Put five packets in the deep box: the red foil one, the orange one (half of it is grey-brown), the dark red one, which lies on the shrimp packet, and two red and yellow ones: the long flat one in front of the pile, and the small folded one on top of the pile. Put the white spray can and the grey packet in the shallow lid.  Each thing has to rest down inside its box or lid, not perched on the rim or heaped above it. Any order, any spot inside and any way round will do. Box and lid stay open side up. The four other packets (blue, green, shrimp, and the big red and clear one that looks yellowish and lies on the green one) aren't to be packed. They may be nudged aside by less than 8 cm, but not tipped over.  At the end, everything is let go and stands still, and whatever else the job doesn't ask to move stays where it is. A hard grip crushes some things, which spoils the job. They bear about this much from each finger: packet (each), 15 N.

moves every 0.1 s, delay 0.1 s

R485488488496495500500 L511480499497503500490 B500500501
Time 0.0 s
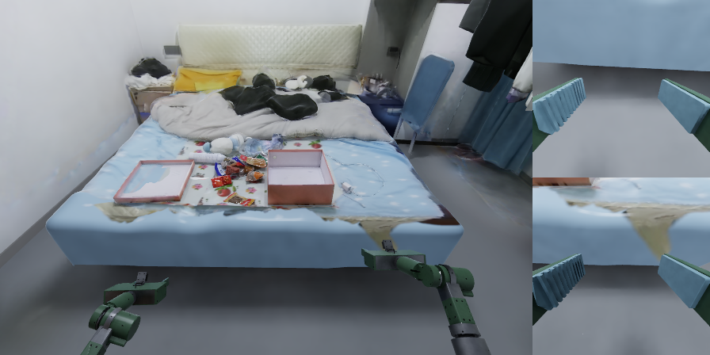C537 R597686393498566575600500503086e605656257 L402706374500569573600498503086e398658238 E500536

R468474477493490499500 L524461497493507500490
R463469474492488499500 L528453498493509501500
R463468474493488499500 L527453498493509501500
R463468474493488498500 L528453498493508501500
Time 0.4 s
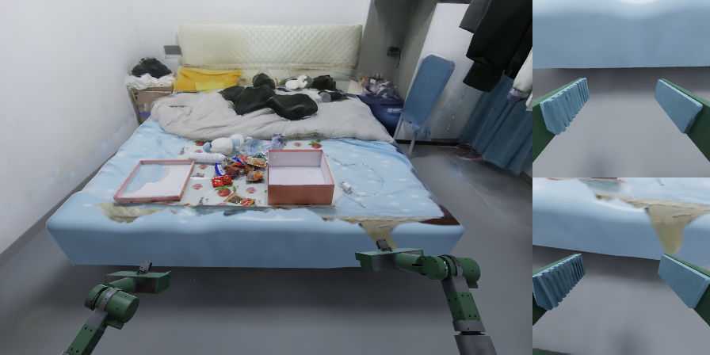C537 R585677383488574566599501516086e606655259 L411691373506575566600498493077e395657245 E500536

R463469474492488498500 L528453498493508502500
R463468475493488498500 L528453497493508502500
R463468474493488497500 L527452497493508501500
R463469474493489496500 L527452498493509502500
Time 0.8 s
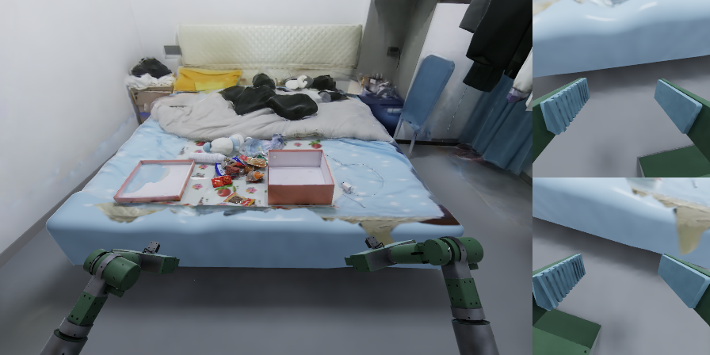C537 R571665370481583553594501533086e604653267 L421671372511582557598499482077e395653261 E500536

R463468475493489496500 L528451499494509502500
R463468474493488497500 L528451498494508502500
R463468475494488497500 L528452497493508503500
R462468475494488496500 L528451498493509503500
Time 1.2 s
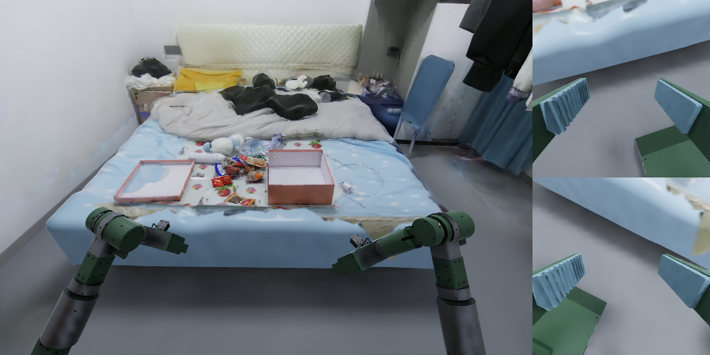C537 R556652357477589539587501549086e597649279 L432651371515587547596499471077e400646281 E500536

R462468474494488495500 L527451498494509503500
R477480486497493497500 L516471499497505502500
R493492499e499495509 L506491500
R500499502e505499503 L501501498
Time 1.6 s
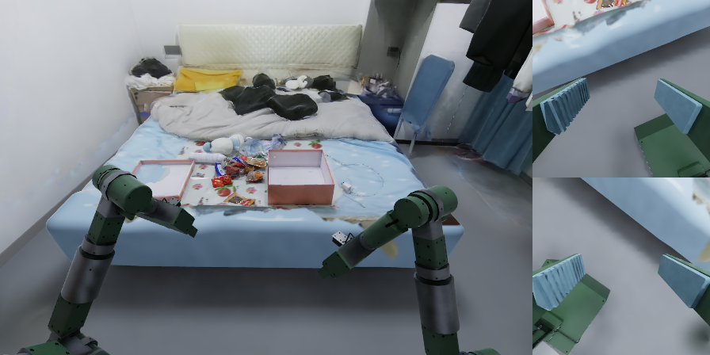C537 R544643349477593529580501560086e589644290 L441635372517590540592500462077e407636297 E500536

L501501498
R499499502 L500501498
R499499502
hold
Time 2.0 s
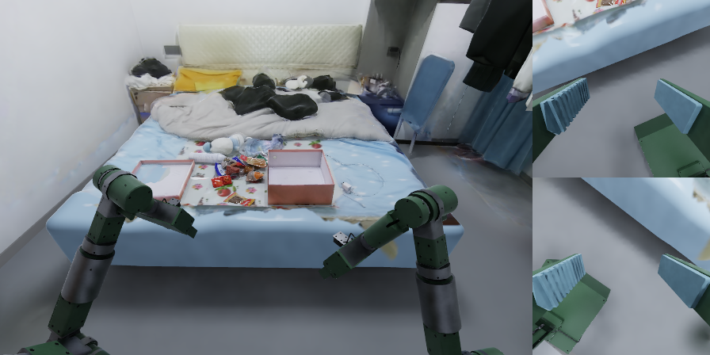C537 R545643349477593529580501560086e589643291 L441636371516590540592500462077e407636298 E500536

B505502500
B509504500
B513506500
B517507499
B518508499
B518508499
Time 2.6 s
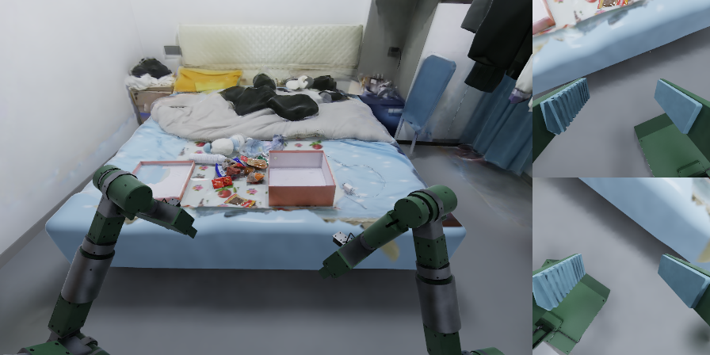C536 R541647346478593530581501559086e586648286 L438640369517590540592500461077e403640296 E500536

B518508500
B518508500
B518509500
B518509499
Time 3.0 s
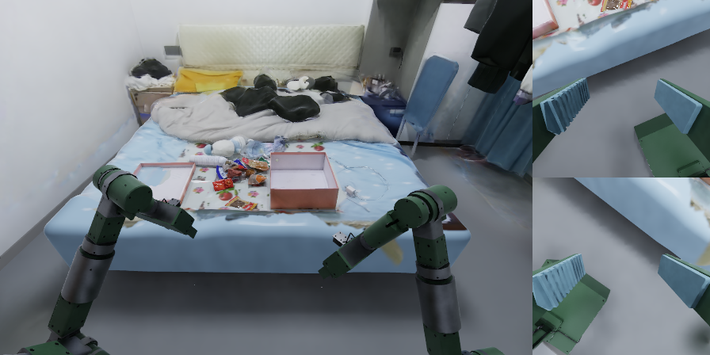C536 R545642347478593530581501559086e589643288 L442635371517590540592500461077e407635297 E500536

B518509499
B518508499
B518508500
B517508500
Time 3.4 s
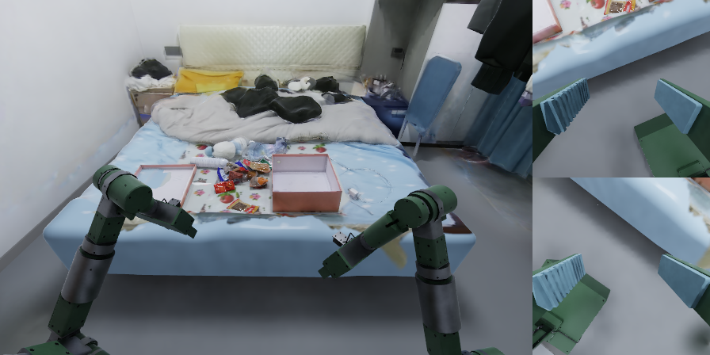C537 R542642348478593530581501559086e587643289 L439635371516590540592500461077e404635297 E500536

B517508499
B517509499
B518509500
B518509499
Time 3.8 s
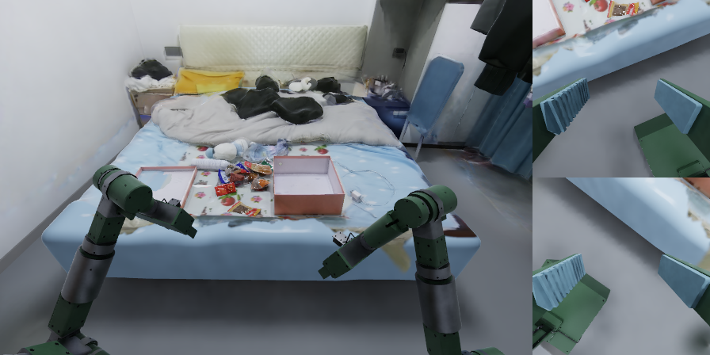C536 R545638351478593529581501559086e590639292 L442631374516590540592500461077e407631300 E500536

B518508499
B518508499
B518508499
B518508499
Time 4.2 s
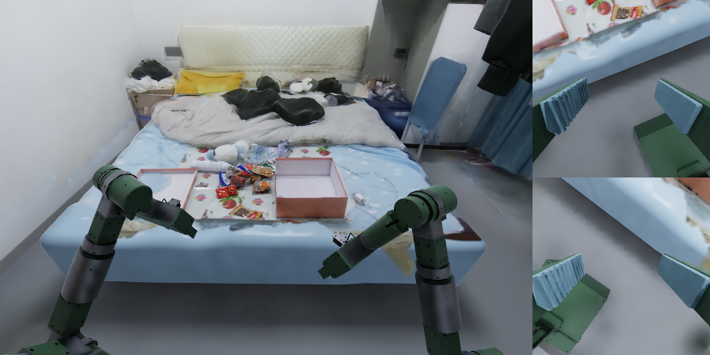C537 R542639349478593529580501559086e586640290 L438632372516590540592500462077e404632297 E500536

B518509499
B518509499
B518509499
B518508499
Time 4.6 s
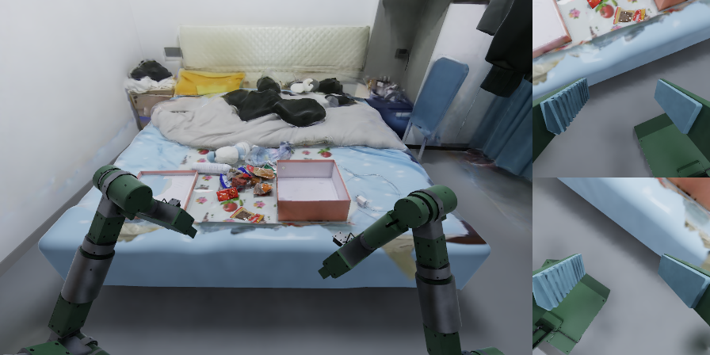C537 R541643346478593529580501559086e586644288 L437636369516590540592500462077e403636295 E500536

B518508500
B517508500
B517508499
B517509499
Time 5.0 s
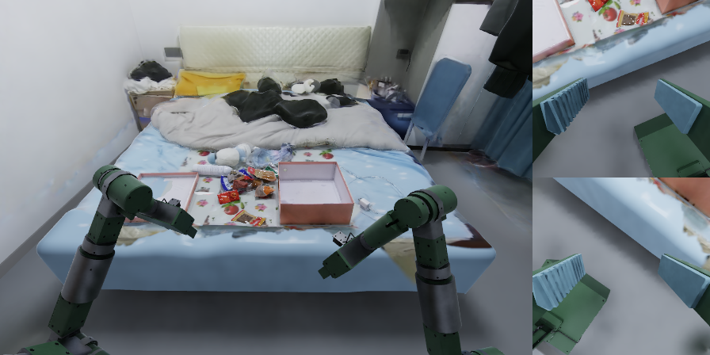C536 R547644350478593530581501558086e591644291 L443637374517590539592500460077e408637301 E500536

B518509499
B518509499
B518508499
B518508499
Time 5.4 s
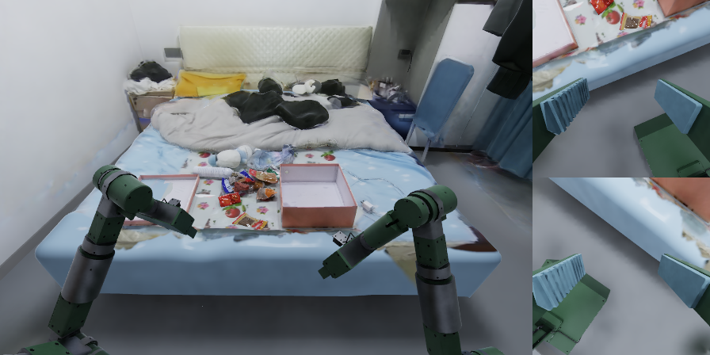C537 R543643346477593529580501560086e588644288 L439636369516590540592500462077e405636294 E500536

B518508499
B518508499
B518509499
B518509499
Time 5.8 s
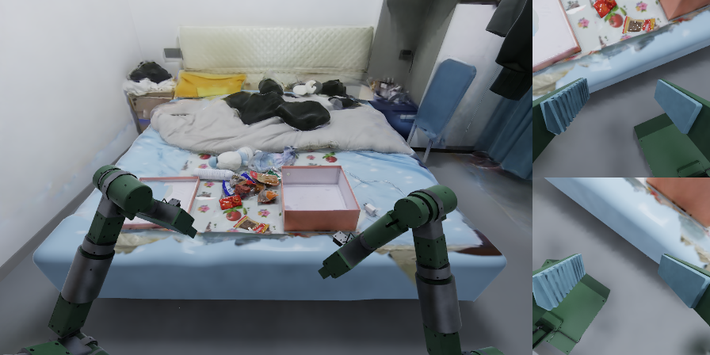C537 R544642349477593529580501560086e589643291 L441635372516590540592500462077e407635298 E500536

B518509499
B518508499
B518508499
B518508499
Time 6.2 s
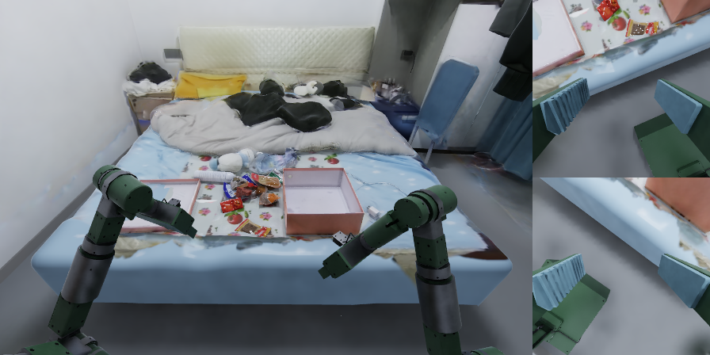C537 R545645349478593530581501559086e589645290 L441638372516590540592500461077e407638298 E500536

B517508499
B517509499
B517509499
B518509499
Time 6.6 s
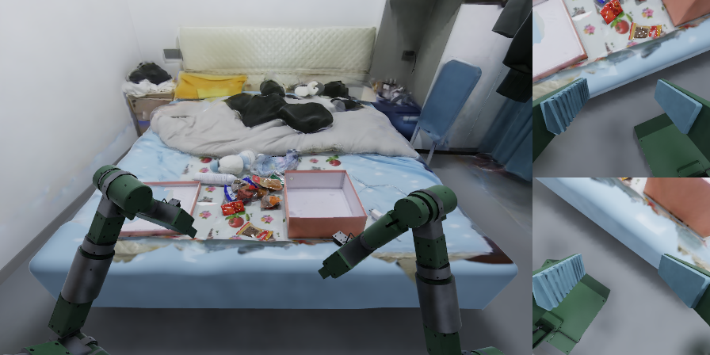C536 R544642352478593530581501559086e589643293 L441635375516590540592500461077e407635301 E500536

B518508500
B518508500
B518508499
B518508499
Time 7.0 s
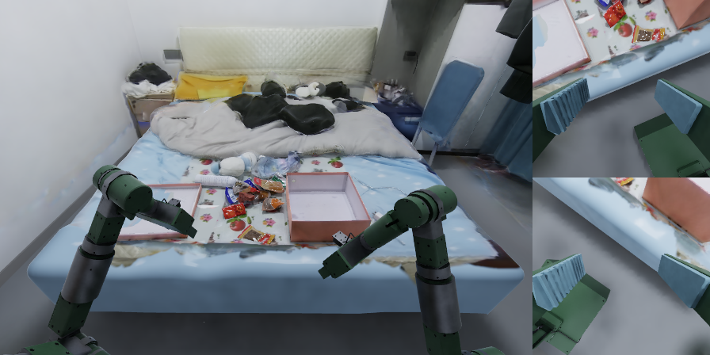C536 R544642350478593530581501558086e588643290 L441635374517590539592500460077e406635301 E500536

B518509499
B518509499
B518509499
B518508499
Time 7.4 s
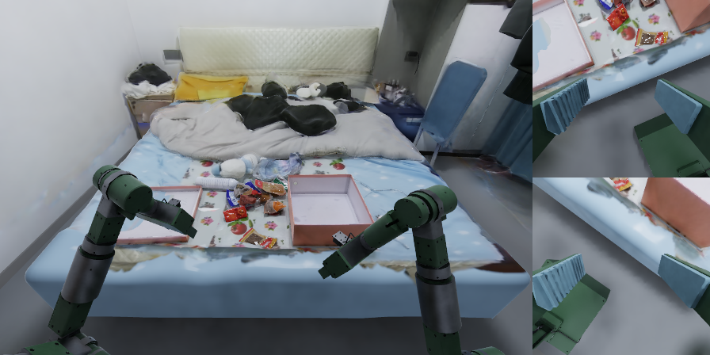C536 R543645346478593530581501559086e587646287 L439638370517590540592500461077e405638296 E500536

B518508499
B518508499
B517508499
B517509500
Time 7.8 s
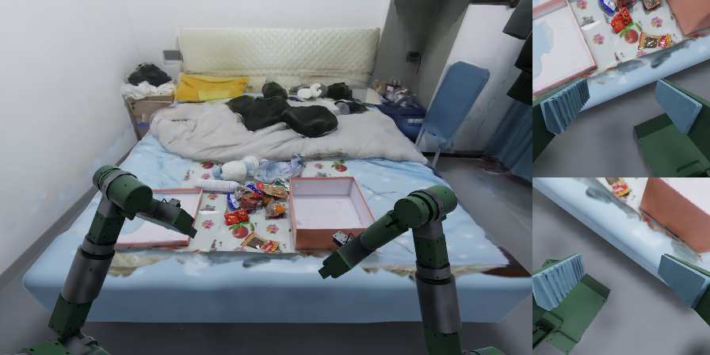C537 R543644349478593529580501560086e588644290 L440637372516590540592500462077e405637298 E500536

B517509499
B518509499
B518508499
B518508499
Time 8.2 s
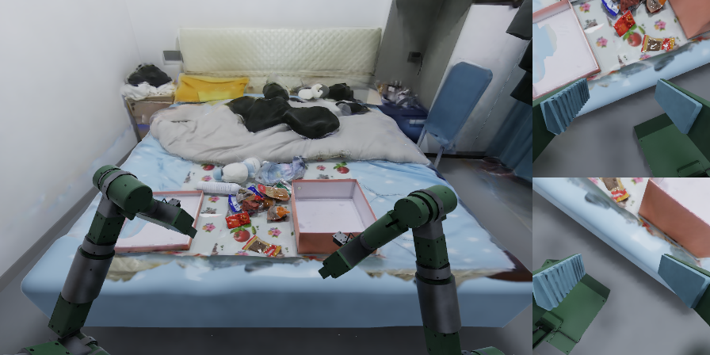C536 R543642349478593530581501558086e587643290 L440635374517590539592500460077e405635300 E500536

B518508499
B518508499
B518509499
B518509499
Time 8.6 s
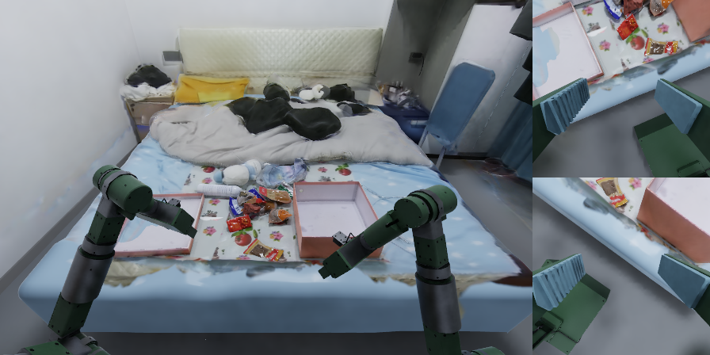C537 R544646347477593529580501560086e589646288 L440639369516590540592500462077e406638295 E500536

B518509499
B518509499
B518508499
B518508499
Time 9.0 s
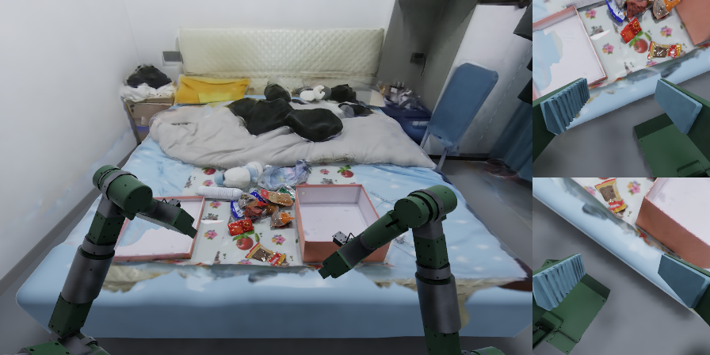C537 R545643351478593530581501559086e589643292 L441636374516590540592500461077e407636300 E500536

B518508499
B518508499
B518509499
B517509500
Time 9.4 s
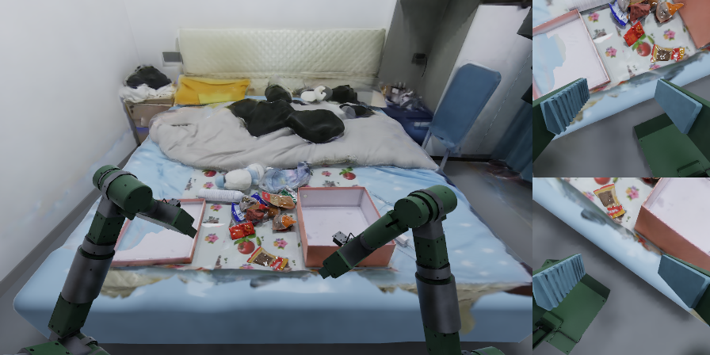C537 R547643350478593530581501558086e591644290 L443636374517590539592500460077e408636300 E500536

B517509499
B517508499
B518508499
B518508499
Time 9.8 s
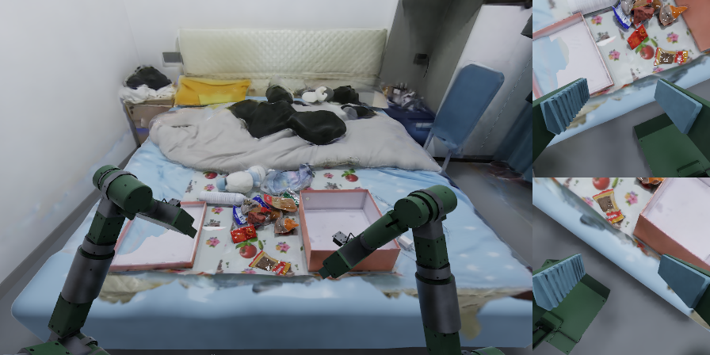C537 R548648346478593529580501560086e593649287 L445641369516590540592500462077e410641295 E500536

B518508499
B518509499
B518509499
B518509500
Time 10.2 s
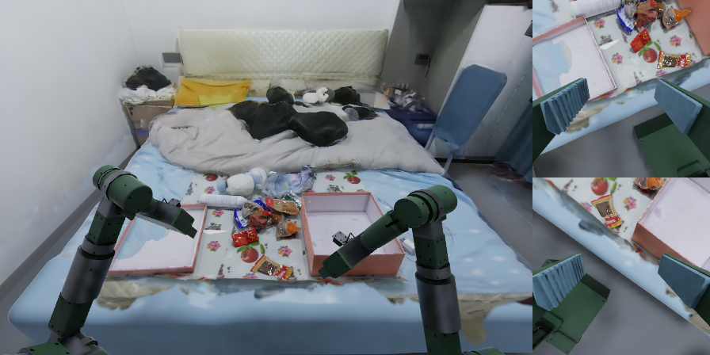C536 R539645348478593530581501559086e584646289 L436638372517590540592500461077e401638298 E500536

B518508500
B518508499
B518508499
B518508499
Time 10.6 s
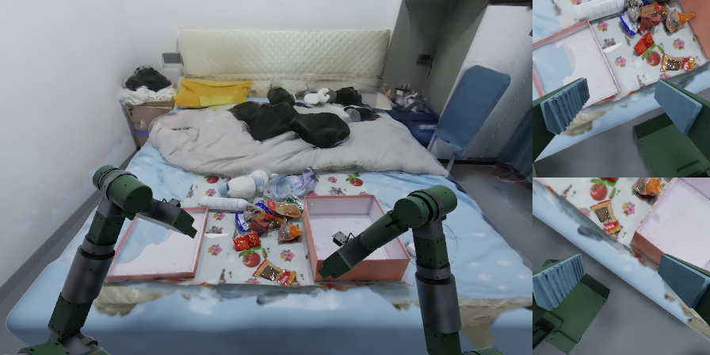C536 R544647351478593530581501559086e589647292 L441640375517590540592500461077e406640301 E500536

B518509499
B518509499
B517509499
B517508499
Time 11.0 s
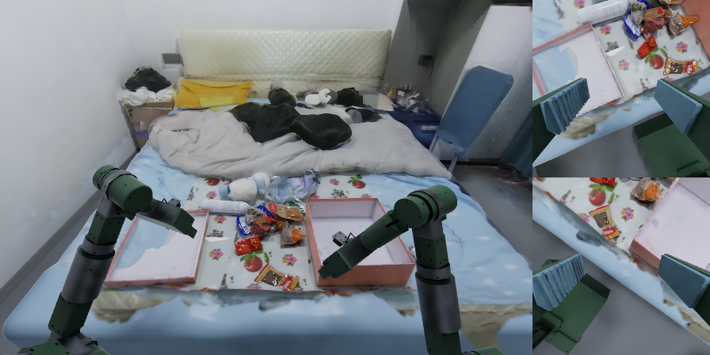C537 R544644349478593530581501559086e588645290 L440637372517590540592500461077e406637299 E500536

B517508499
B518508499
B518508499
B518509499
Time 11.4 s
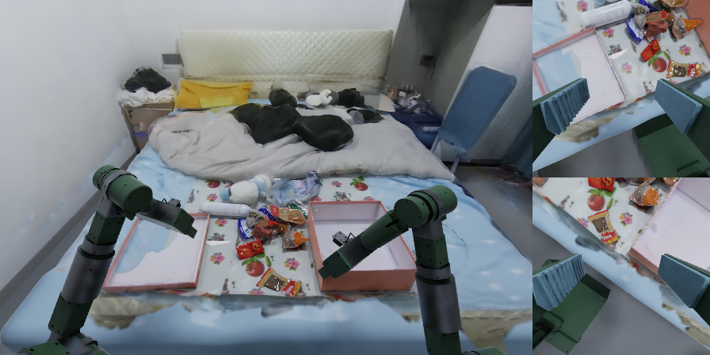C536 R549642352478593529581501559086e594643293 L446635375516590540592500461077e411635301 E500536

B518509500
B518509499
B518509499
B518508500
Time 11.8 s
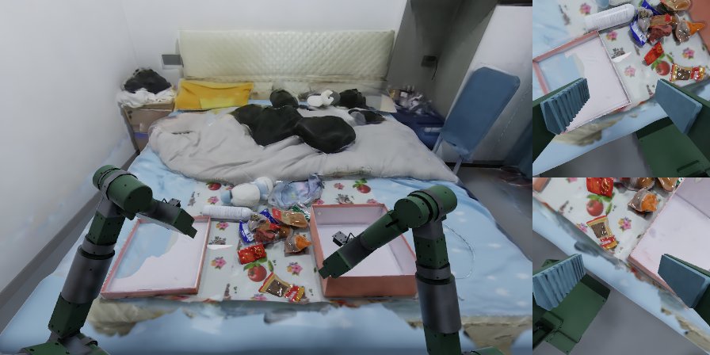C537 R544645350478593530581501559086e589646291 L441638373516590540592500461077e406638299 E500536

B518508499
B518508499
B518508499
B518509499
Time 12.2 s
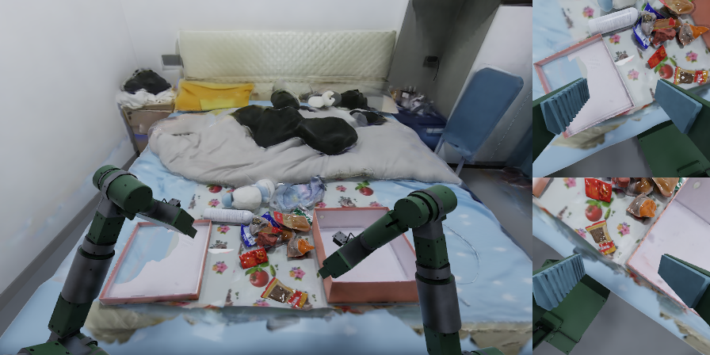C536 R542645350478593530581501559086e586645291 L438638373516590540592500461077e404638299 E500536

B517509499
B517509499
B517508499
B518508499
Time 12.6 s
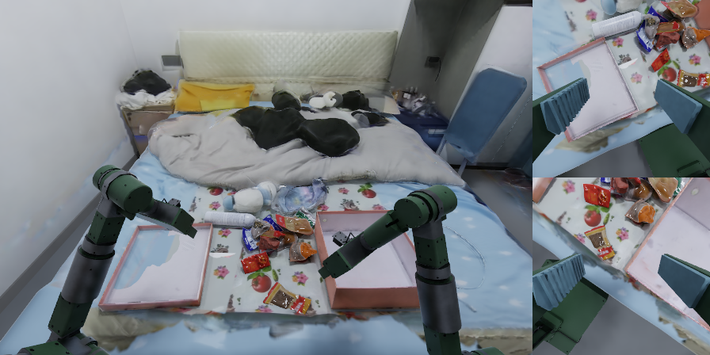C536 R544642349478593530581501559086e589642290 L441635373517590540592500461077e406635299 E500536

B518508499
B518508500
B518509499
B518509499
